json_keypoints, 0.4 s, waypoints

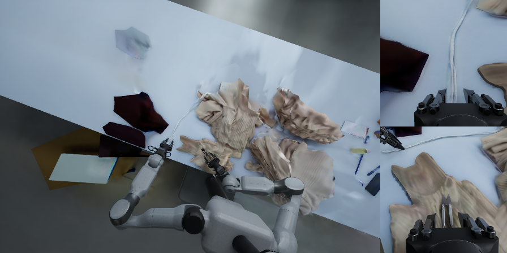R 281 203 37, 34 57 -75, 86 -51 0, 45. L 290 504 20, 58 -4 -82, -5 -100 1, 35. Camera 345 355 1385, 7 3 -100, 35 -94 -1
{"right": {"points": [239.8, 134.4, 126.2, 252.6, 219.5, 36.5, 308.4, 186.7, 36.7]}, "left": {"points": [220.9, 508.3, 118.5, 288.5, 475.9, 20.8, 291.5, 531.2, 20.2]}}

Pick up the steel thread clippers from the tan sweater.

{"right": {"points": [240.4, 134.7, 122.3, 253.3, 219.6, 32.7, 308.6, 187.2, 32.8]}, "left": {"points": [222.8, 508.6, 111.1, 290.1, 475.2, 13.5, 293.7, 531.3, 12.9]}}
